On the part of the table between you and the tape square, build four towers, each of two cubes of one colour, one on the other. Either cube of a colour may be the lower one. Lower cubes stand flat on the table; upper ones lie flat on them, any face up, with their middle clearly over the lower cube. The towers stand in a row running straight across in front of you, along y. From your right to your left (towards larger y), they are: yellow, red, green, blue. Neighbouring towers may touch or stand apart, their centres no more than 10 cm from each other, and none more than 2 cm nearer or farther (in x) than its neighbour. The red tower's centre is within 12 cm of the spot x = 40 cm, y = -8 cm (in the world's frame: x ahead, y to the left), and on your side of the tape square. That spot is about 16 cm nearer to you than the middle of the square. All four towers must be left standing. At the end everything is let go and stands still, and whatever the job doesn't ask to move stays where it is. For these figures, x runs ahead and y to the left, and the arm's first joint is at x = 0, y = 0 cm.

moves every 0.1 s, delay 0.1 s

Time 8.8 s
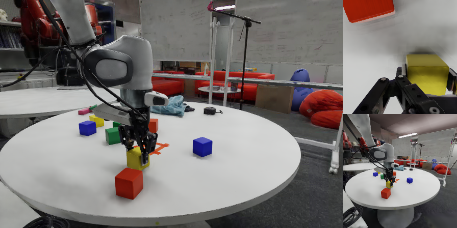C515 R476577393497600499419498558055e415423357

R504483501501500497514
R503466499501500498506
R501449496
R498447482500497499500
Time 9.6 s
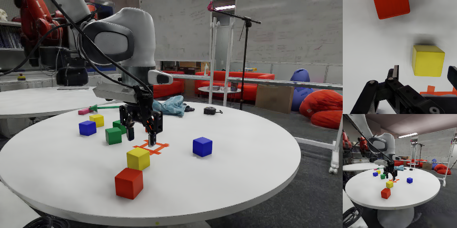C515 R480562387500600501415499553072e406417347

R487492443498489500500
R488493459499491500500
R488495464499492499500
R489496468499492499500
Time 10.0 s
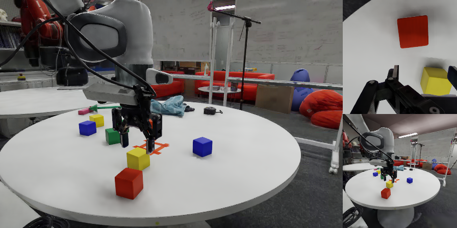C515 R480561375499600500412499547072e403415342

R489497469499492499500
R491497474500494499500
R492501480500495499500
R493504485500495498500
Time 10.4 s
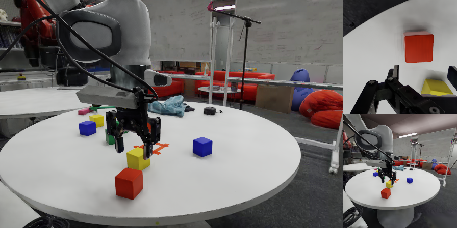C515 R478561367498600500409498541072e402415339

R494507489500496498500
R495508490500496498500
R496509490500497498500
R497511490500497498500
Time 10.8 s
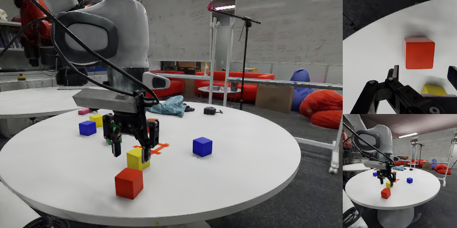C515 R477563365498600500407498538072e402415339

R497512490500497498500
R498511491
R498508493
R498506495
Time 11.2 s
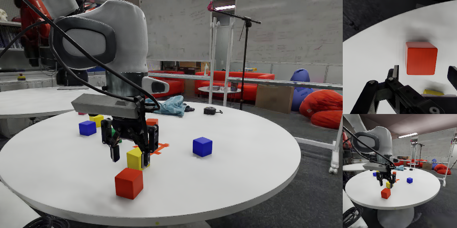C515 R477565364498600499406499535072e403415339

R498504496
R498502497
R498502497
R498502497
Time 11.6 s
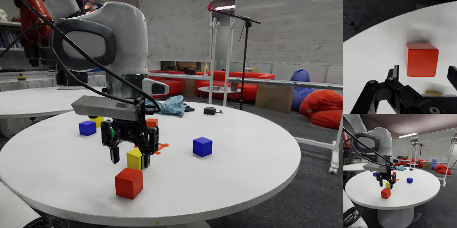C515 R477566363499600499406499535072e404415340

R498502497
R497501498
hold
R499499501
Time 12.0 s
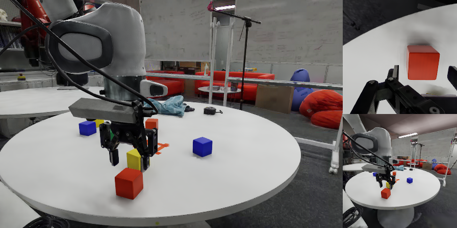C515 R477567362500600499406500535072e404415340

R499498502
R500498502
R500498502
R500498501
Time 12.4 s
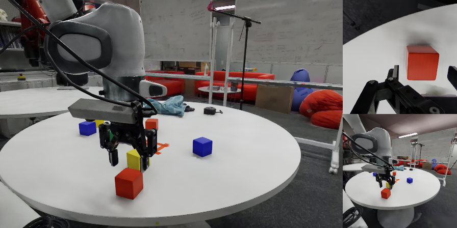C515 R477567362500600499406500535072e404415340

hold
hold
hold
hold
hold
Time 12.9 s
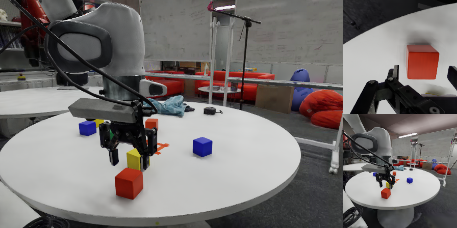C515 R477566363500600500406500535072e404415340

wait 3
R500511501
R500522501
R502531502
R504538501
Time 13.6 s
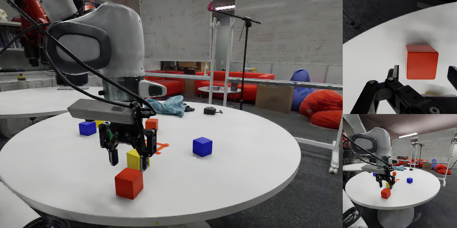C515 R477567363500600500407500536072e405416340

R504535501
R505529502
R507520502499498500460
R509513503500499500460
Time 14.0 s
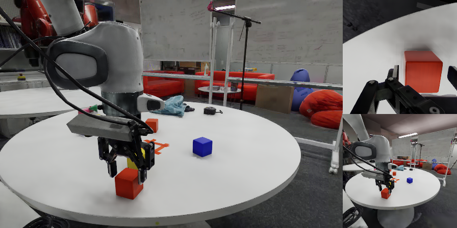C515 R475575362499600500407499536069e410418345

R509509503500499500460
R509507502500499499460
R507497503500499499460
R505487505500499500460
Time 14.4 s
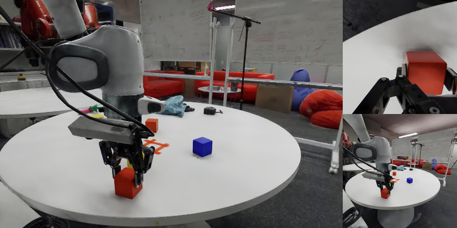C515 R476576363500600500407500536051e411418345

R499476513500500500460
R491465520
R483460528499503501490
R477459532499506501490
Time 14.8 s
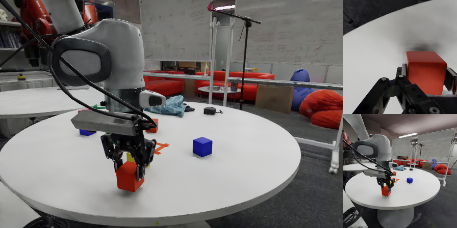C515 R476570367500600500406500535051e407417343

R473464534499507500490
R470469534499507500490
R471474536499507501490
R473476537499507501490
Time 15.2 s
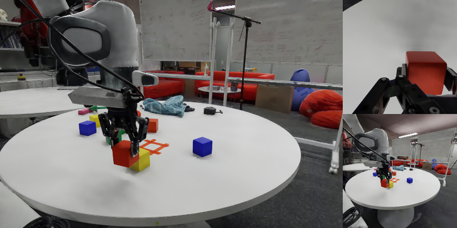C515 R471562377501600501408500540051e399414340

R477479538498508501490
R480481539498508501490
R484486541498508501490
R488491543497508501490
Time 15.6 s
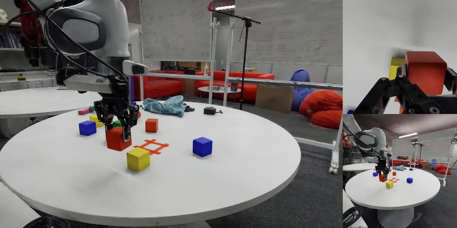C515 R464557389500600502411499545051e394413339

R491504542497508501490
R494516541497508501490
R497530531497507501490
R501537524497507501490
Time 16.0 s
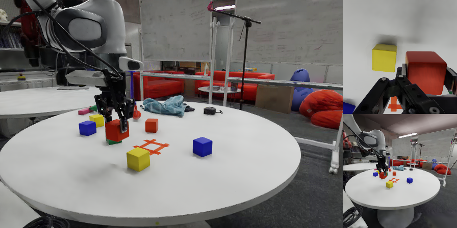C515 R460556401501600502414500550051e394414342

R503538518498506501490
R504529513498505501490
R504524511499505500490
R504519510500505500490
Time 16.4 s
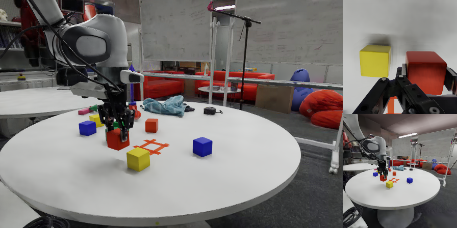C515 R460565404499600500416500554051e401416350

R503517509500504500490
R502516509500504500490
R502515509500504500490
R501515509500504500490
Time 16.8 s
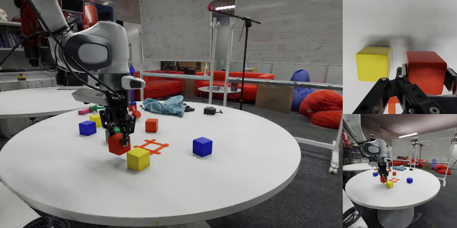C515 R460569404500600500417500555051e404418352

R501515508500503500490
R501515508500503500490
R501512508500503500490
R501509508
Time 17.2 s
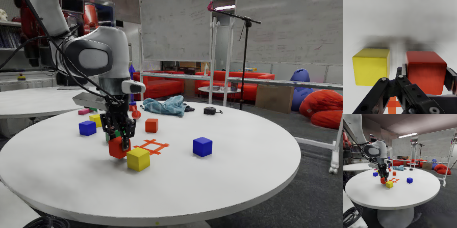C515 R460572404500600500417500556051e406419355

R501506508
R501504508
R501504508
R501504507
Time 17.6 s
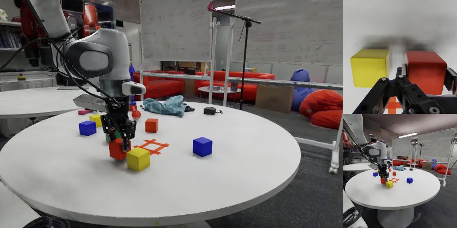C515 R461572405500600500418500557051e407420356

R501504505
R500503502
hold
hold
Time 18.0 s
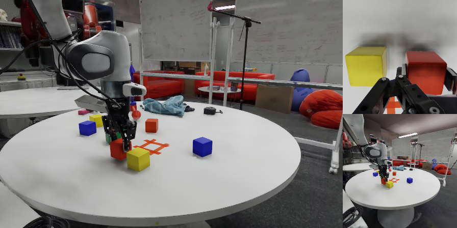C515 R461574407499600500419499558051e407420357

R500498499
R500498499
R500498499
R500498499
R500498499
R500498499
R500498499
R500501499
R499504499
R499507499
R499509498
R499510498
R498510498
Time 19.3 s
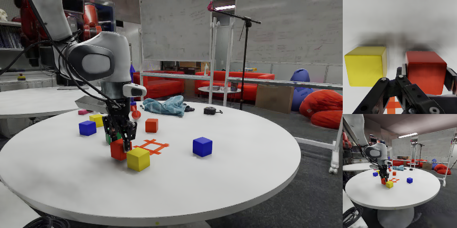C515 R461574407500600500419500558051e408421357

R498507498499500500522
R499505499499500500522
R499495499499500500522
R499486499500500500515
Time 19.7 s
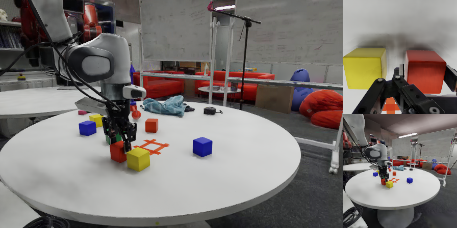C515 R461575407500600500419500558067e408421357

R499469500499500500506
R498454500
R492453508499503501500
R488457516498507501500
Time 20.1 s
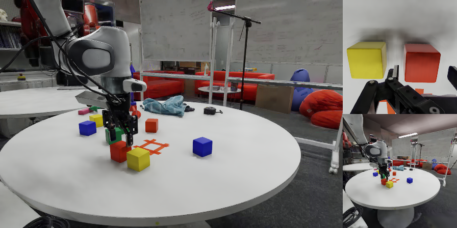C515 R461569409500600501419499559073e405419355

R483473524498510501500
R480488530497512501500
R479499534497513501500
R480505535497513501500
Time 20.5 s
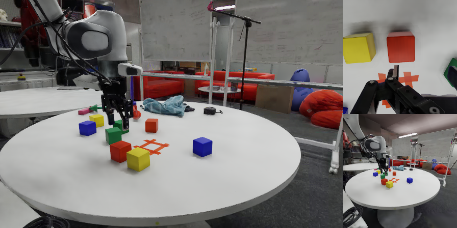C515 R456559419501600503427499568073e399416352

R482509536496513501500
R485511537496513502500
R491510525496510502500
R493510523496509502500
